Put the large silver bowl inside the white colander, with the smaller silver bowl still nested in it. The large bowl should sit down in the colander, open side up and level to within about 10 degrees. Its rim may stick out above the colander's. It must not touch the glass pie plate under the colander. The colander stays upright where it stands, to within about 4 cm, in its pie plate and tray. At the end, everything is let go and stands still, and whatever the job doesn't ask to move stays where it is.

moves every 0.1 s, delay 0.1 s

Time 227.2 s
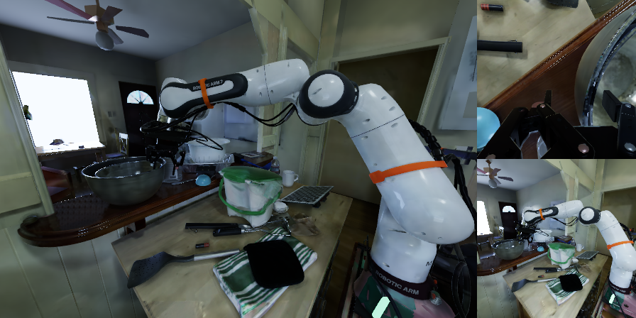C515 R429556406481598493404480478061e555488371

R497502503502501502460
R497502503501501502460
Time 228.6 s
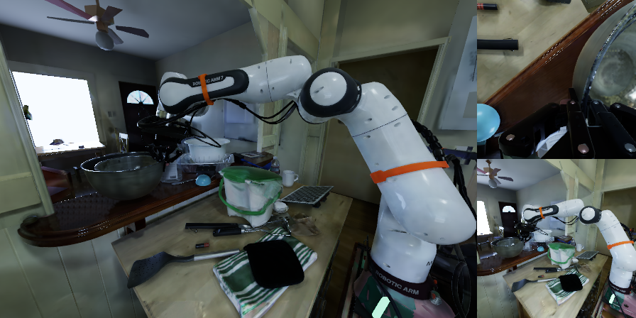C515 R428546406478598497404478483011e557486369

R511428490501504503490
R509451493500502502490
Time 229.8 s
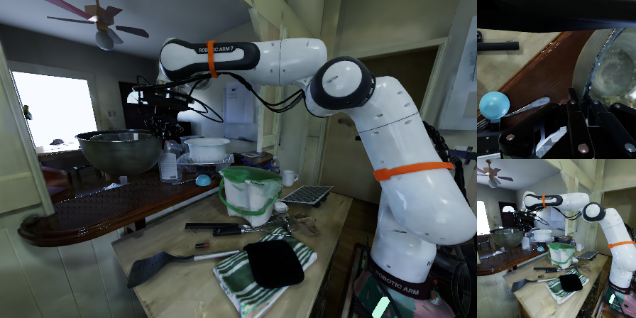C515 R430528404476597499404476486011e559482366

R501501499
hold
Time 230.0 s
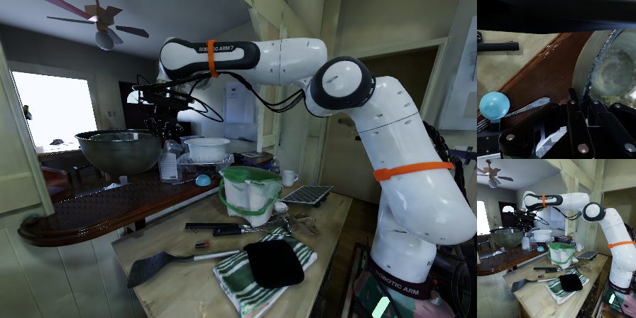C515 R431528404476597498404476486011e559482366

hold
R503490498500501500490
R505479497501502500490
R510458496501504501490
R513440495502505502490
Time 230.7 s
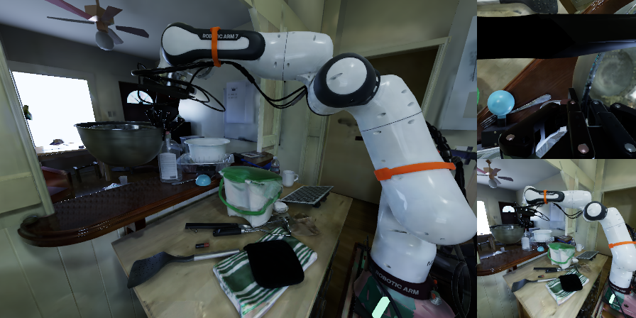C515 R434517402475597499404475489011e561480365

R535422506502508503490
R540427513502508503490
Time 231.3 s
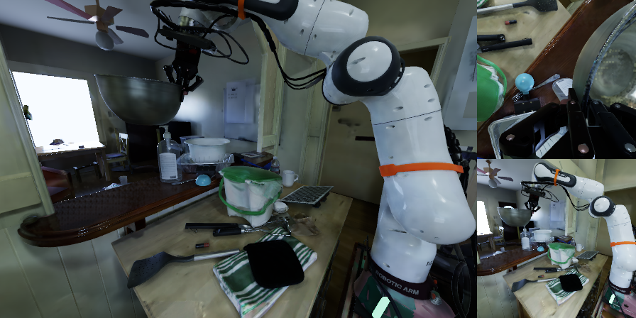C515 R452485406472596504404472499011e570473362

R566490558502507502490
R566503562502506501490
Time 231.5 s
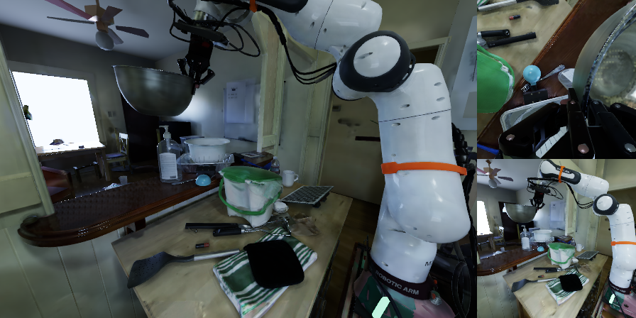C515 R461479413470595506405470504011e575471361

R560516567502506501490
R553524570503506502490
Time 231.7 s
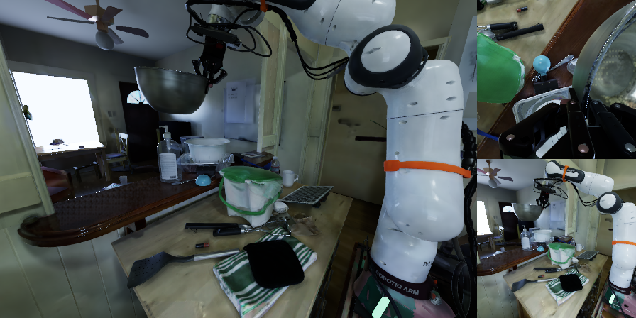C515 R472478421471595507405471508011e581468360

R543532574503506503490
R536537575503506503490
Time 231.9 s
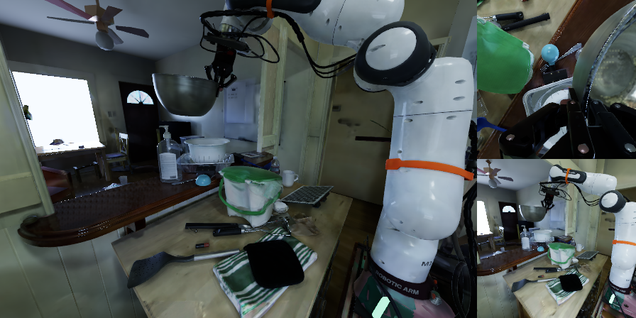C515 R482482434471595509405470512011e586466360

R527541577503506503490
R519543578503506503490
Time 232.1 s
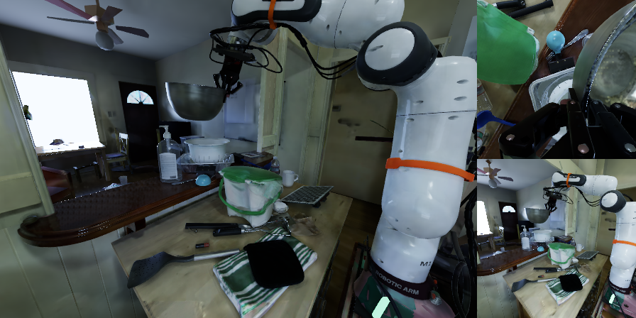C515 R487487445471595510406470516011e588466361

R508544579503505503490
R499545581503505503490
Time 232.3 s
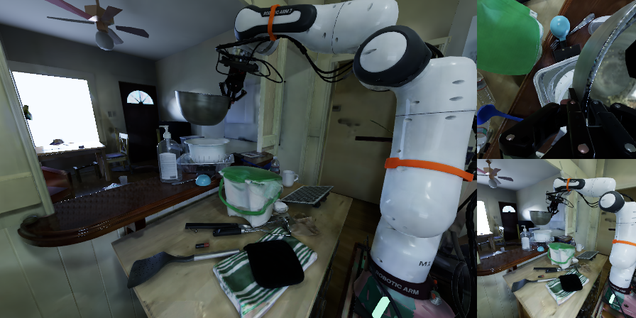C515 R491493455471595512407470520011e588467364

R488544581502505503490
R481542580502505503490
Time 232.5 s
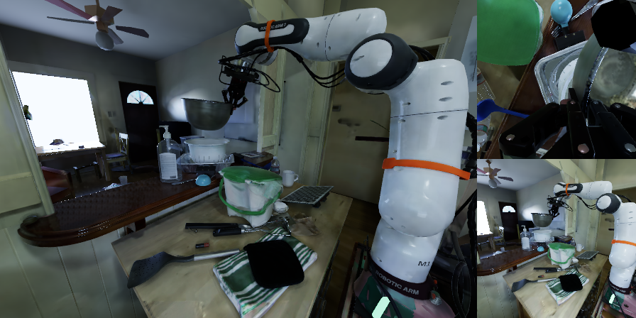C515 R492499462472595513407469522011e586468367

R475534573503504503490
R472528567503503503490
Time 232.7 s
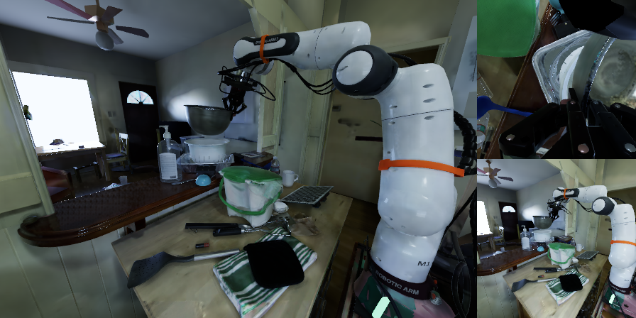C515 R491506472472595513408469526011e583472373

R473519555504502503490
R477513545504502503490
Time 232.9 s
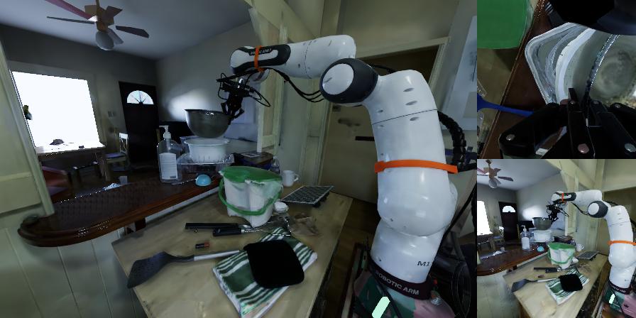C515 R488510479471595513409469527011e579476379

R483506533504502502490
R489501523503501501490
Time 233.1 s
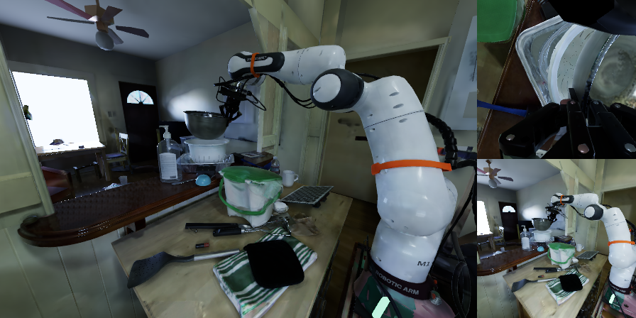C515 R485513484470595514409468527011e576480383

R494498517503501501490
R496498512
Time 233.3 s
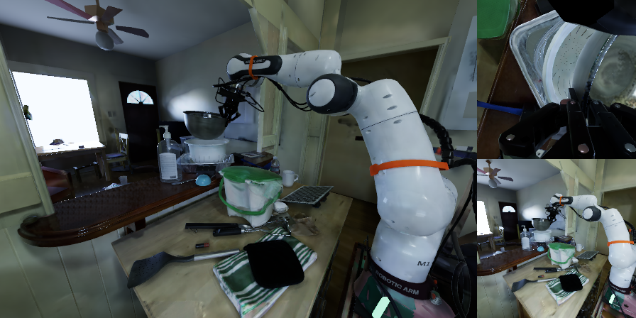C515 R483513486470594515410467527011e575482385

R498499510
R498501509
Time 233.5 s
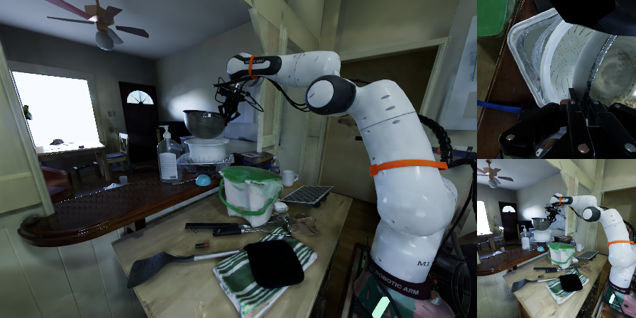C515 R483512487469594515410466527011e575483386

R499502508
R500503506
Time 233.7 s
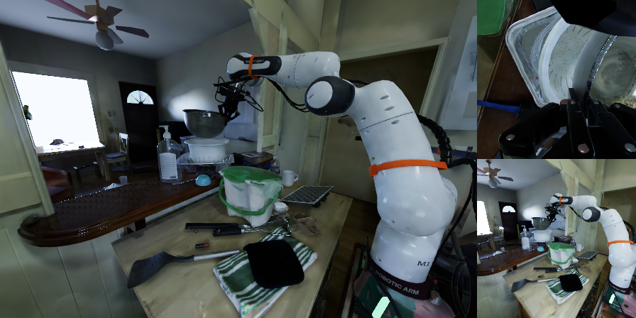C515 R483512488469594516410465527011e574484387

R500502504
hold
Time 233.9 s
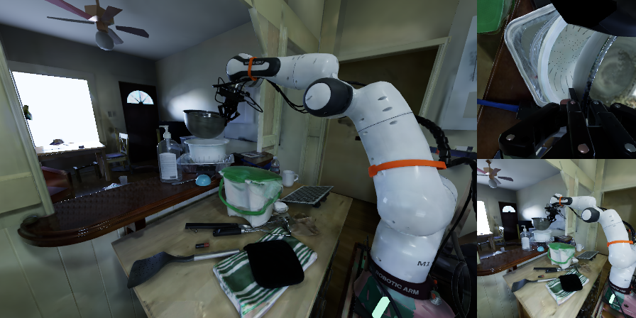C515 R483513489469594516410466527011e574485387

hold
R500499499
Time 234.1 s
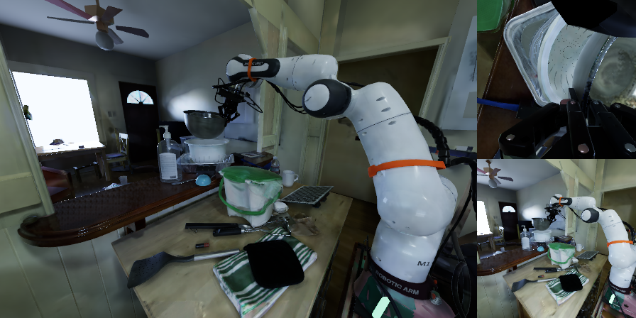C515 R483513490469594517410466527011e574485387

R500499498
hold
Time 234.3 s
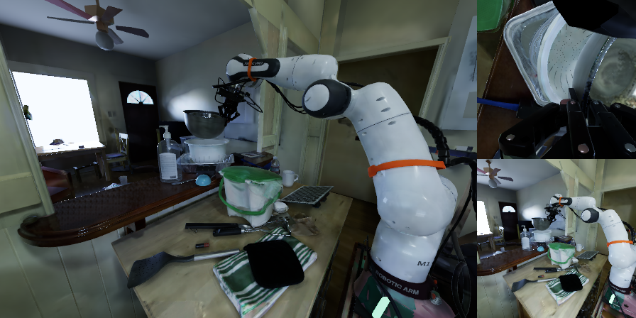C515 R482513490469594517410466527011e573485388

hold
hold
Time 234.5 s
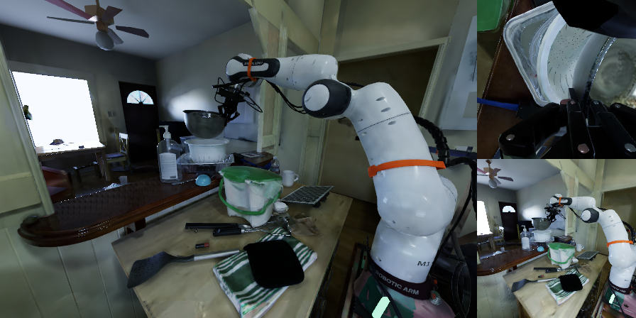C515 R482513489469594517410466527011e573485387

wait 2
R505511499498500498490
R508521499496499496490
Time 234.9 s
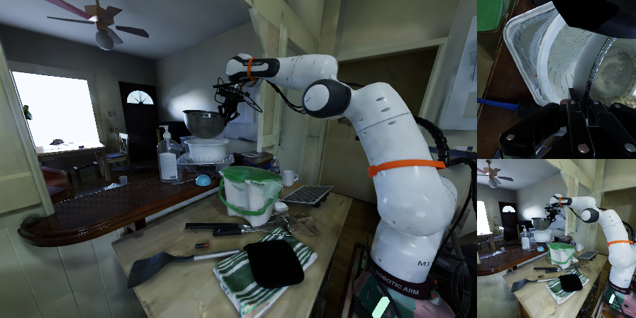C515 R482513489470594517410466527011e573485387

R509533498494499494490
R508542499493498493490
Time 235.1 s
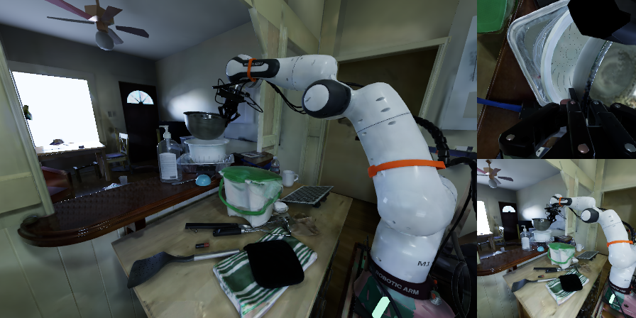C515 R484515489472595515409468528011e573486388

R505543500493498493490
R504541500493498494490
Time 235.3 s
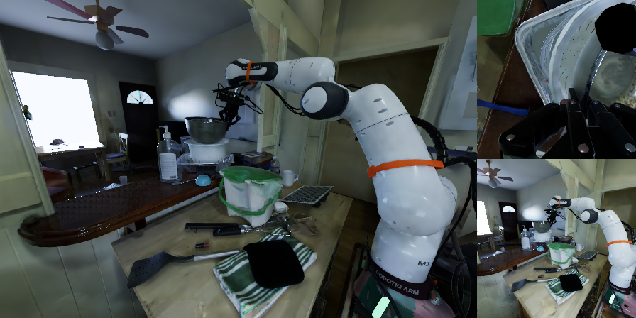C515 R485523488476597510408474529011e572487389

R502531501496498496490
R500521502498498498490
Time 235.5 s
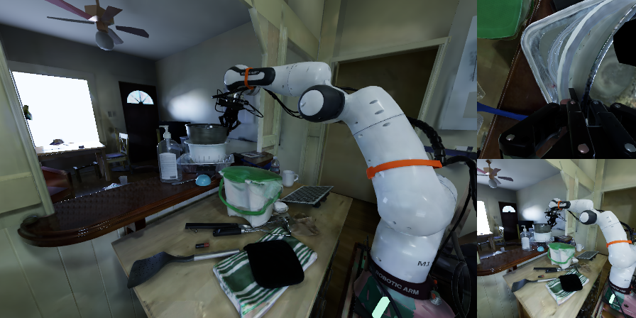C515 R486529488479598507407478530011e571489390

R499513502
R499510502
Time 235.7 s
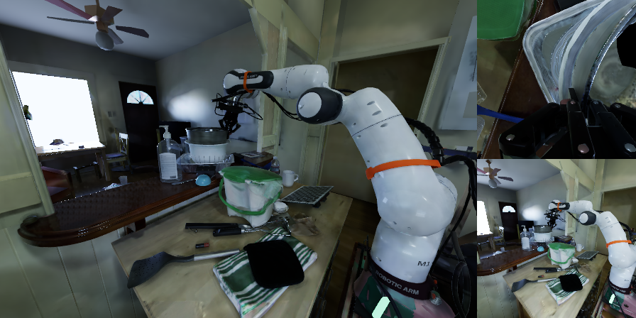C515 R486531488480598506407479530011e571490391

R499507502
R499507502
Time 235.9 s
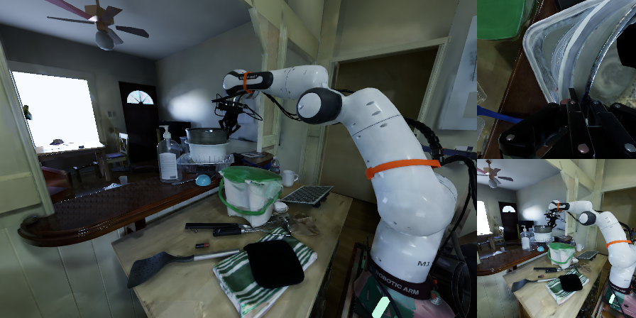C515 R486531488480598506407479530011e571490391

R499507501
R499507501
R499507501
R500507501
R500506500
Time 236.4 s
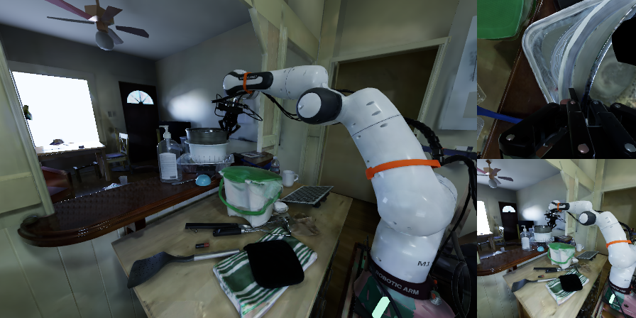C515 R486532489480598506407479530011e571490391

R501505500
R502505499
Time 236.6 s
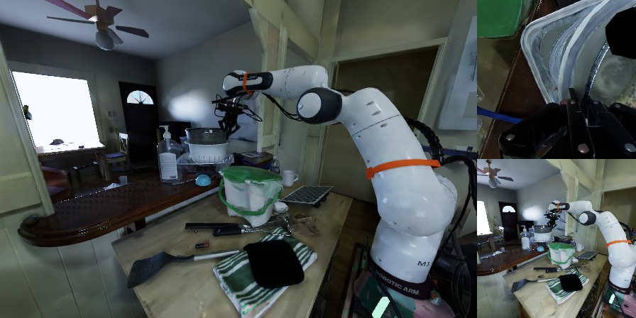C515 R485532489479598507407478529011e571490391

R502504499
R502504499
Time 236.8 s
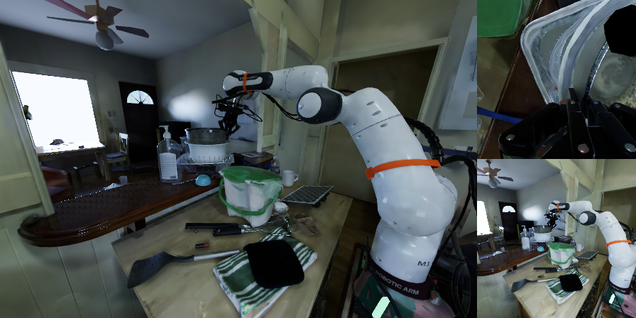C515 R485532489479598507407478529011e571490391

R502504499
R502504499
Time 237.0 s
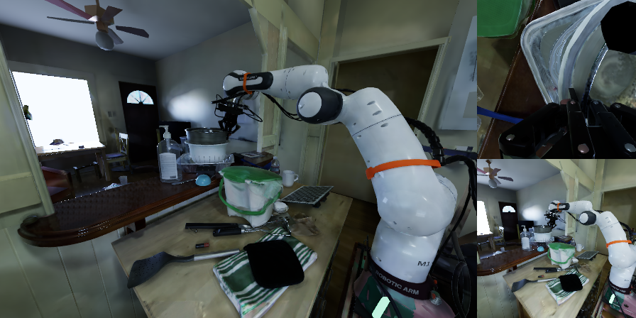C515 R485532489479598507407478528011e571490391

R502504499
R502504499
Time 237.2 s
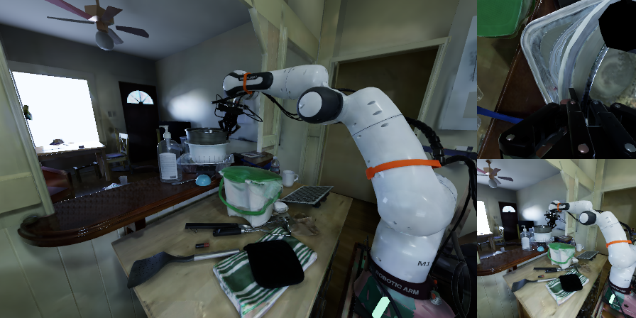C515 R485532489479598507407478528011e571489391

R502504499
R502503499499500500540
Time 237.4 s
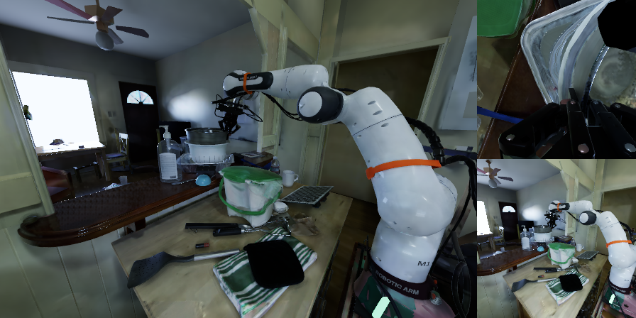C515 R485532489479598507407478528011e571489391

R502502499499500500540
R502501499499500500540
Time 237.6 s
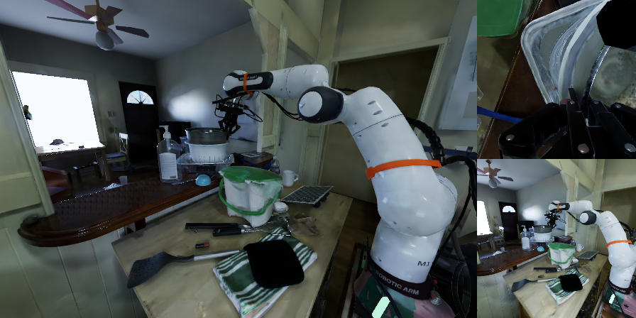C515 R486533489479598507406478528017e571489391

R501497499499500500540
R501483498500500501540
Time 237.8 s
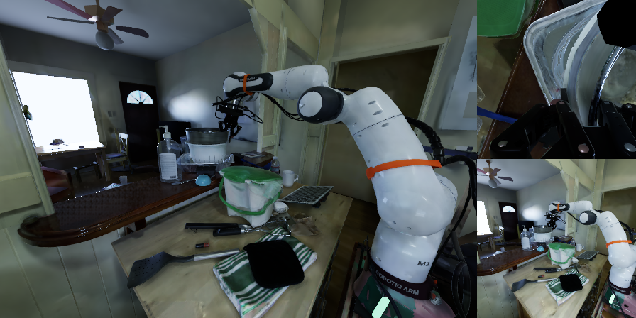C515 R486534489480598506406479528041e572489391

R503472497500500501540
R509453492500500501537
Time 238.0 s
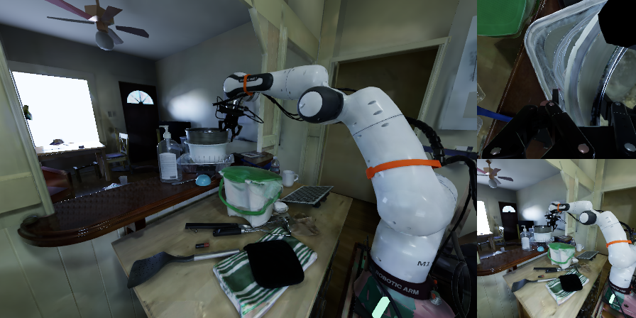C515 R487534489480598506406479528061e572489391

R515438487500500501527
R522434479499501500517
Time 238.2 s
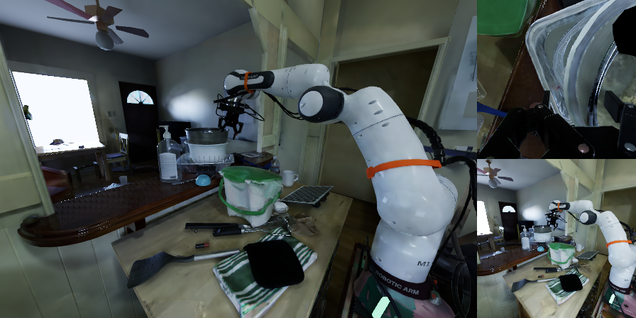C515 R488528488480598507406479528080e573488390

R527436472499501500507
R526451471
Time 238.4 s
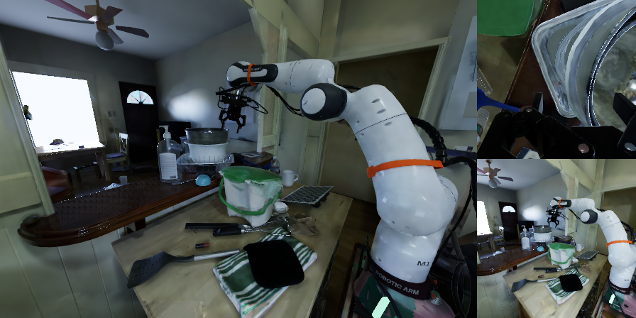C515 R491521486480598507406479528088e574486389

R523465471
R516481477
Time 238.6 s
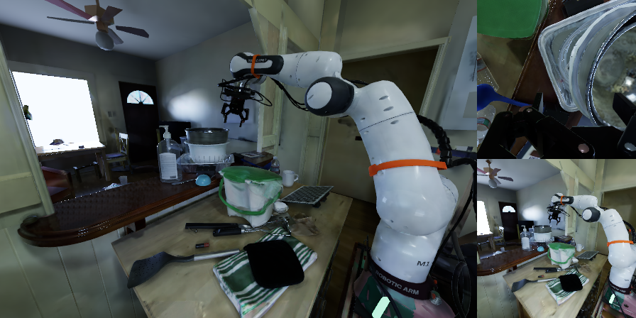C515 R495512483480598508406478528088e577482385

R510491482
R505495488
